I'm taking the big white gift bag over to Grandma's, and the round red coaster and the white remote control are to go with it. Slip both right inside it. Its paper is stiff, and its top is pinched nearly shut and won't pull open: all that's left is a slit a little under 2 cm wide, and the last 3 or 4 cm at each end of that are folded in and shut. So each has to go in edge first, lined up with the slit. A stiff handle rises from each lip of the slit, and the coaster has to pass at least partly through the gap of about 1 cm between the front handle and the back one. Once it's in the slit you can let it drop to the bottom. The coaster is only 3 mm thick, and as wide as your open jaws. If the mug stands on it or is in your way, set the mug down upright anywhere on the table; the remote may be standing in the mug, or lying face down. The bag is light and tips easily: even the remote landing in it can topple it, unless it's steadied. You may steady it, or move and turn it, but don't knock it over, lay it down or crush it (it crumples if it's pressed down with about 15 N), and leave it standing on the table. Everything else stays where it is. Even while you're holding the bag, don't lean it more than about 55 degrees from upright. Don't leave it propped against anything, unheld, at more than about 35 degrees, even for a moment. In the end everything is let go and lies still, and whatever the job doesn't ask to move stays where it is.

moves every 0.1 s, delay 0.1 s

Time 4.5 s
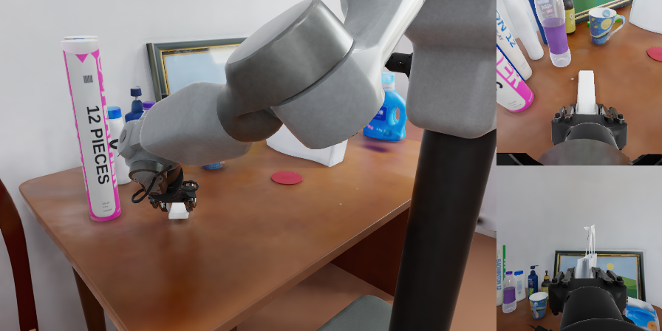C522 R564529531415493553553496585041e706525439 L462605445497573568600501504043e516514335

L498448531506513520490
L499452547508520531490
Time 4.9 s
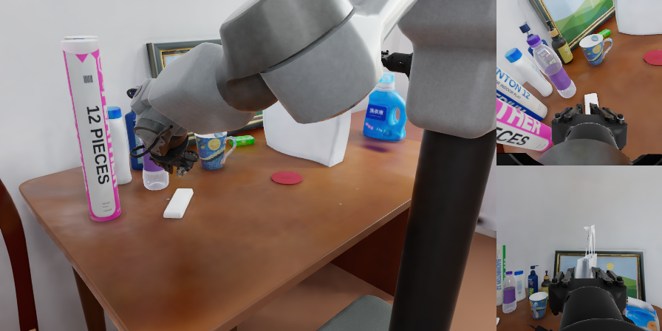C522 R564529531415493553553496585041e706525439 L460586458487564575593534487009e514508333

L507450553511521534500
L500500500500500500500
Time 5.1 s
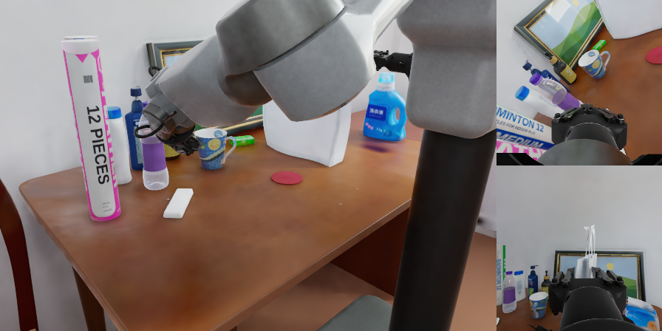C522 R564529531415493553553496585041e706525439 L460577469484554582578558477000e513508334

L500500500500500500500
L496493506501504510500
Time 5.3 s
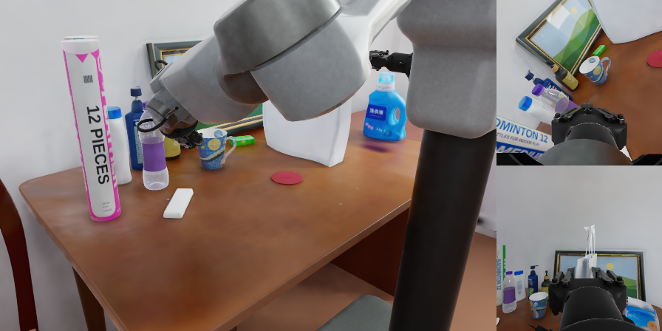C522 R564529531415493553553496585041e706525439 L461577469484554583578558477000e513508335

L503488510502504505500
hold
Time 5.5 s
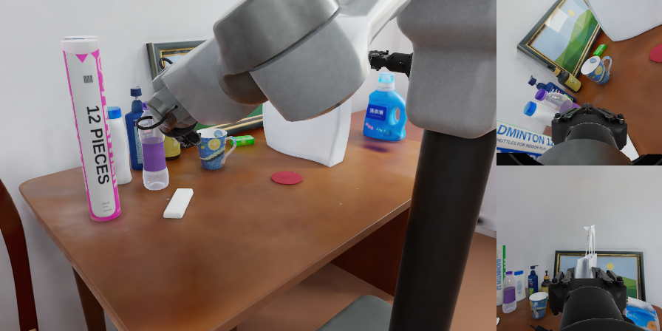C522 R564529531415493553553496585041e706525439 L461575471483552584574563476000e512508335

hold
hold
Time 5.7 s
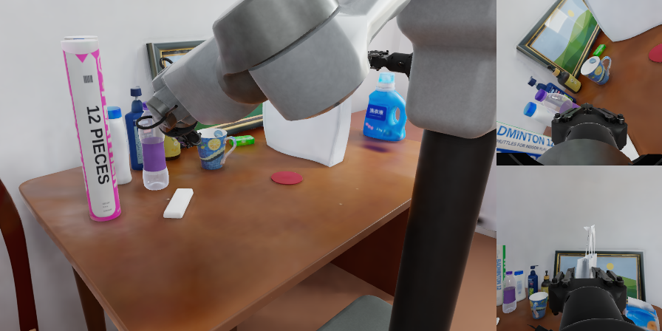C522 R564529531415493553553496585041e706525439 L461575471483552584574563476000e512508335

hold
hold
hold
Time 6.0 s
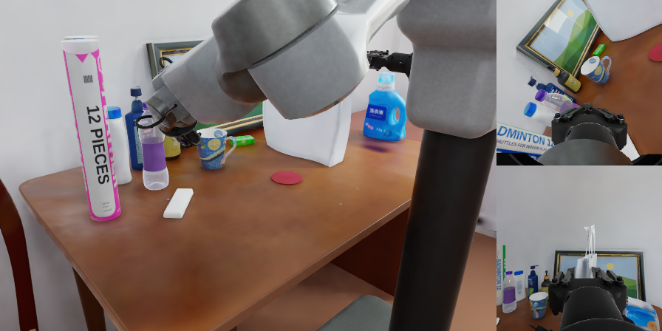C522 R564529531415493553553496585041e706525439 L461574471483552584573563476000e512508335

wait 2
L499511487497496492540
L497521473495493484540
L492532457492490477540
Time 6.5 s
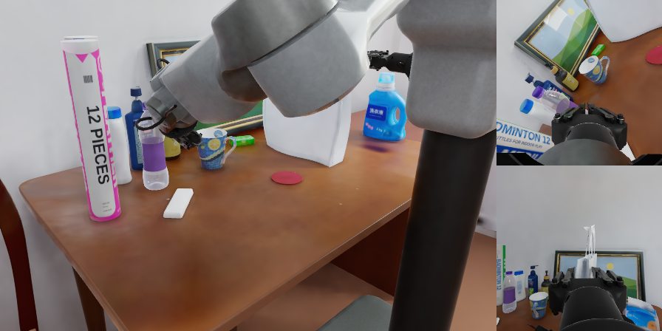C522 R564529531415493553553496585041e706525439 L462577469486555582579556476017e512507334

L490539448489487472536
L489539448489487473524
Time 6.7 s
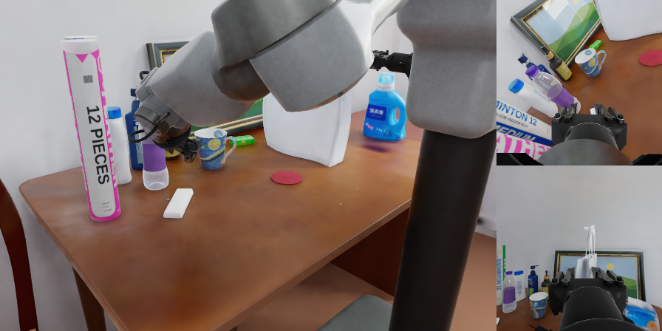C522 R564529531415493553553496585041e706525439 L461583460491562578590538479045e512506333

L490537451490488475513
L490529461493490480500
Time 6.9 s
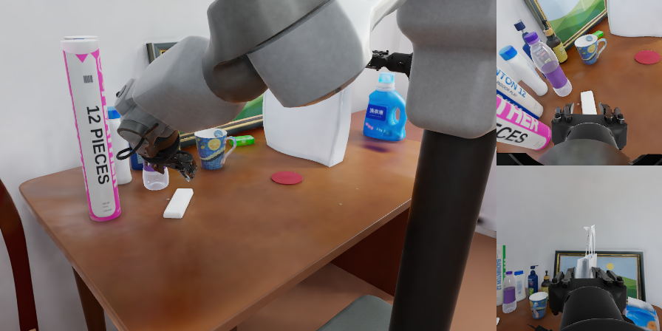C522 R564529531415493553553496585041e706525439 L461591450498569572597518485062e512505333

L491522470494492486500
L494511484497496493500
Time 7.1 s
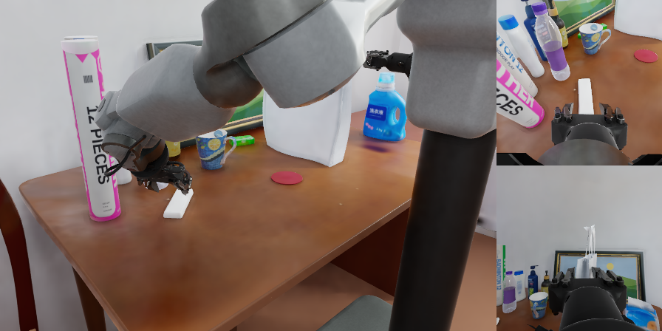C522 R564529531415493553553496585041e706525439 L459596443503572569599504490063e511505334

L497504495
hold
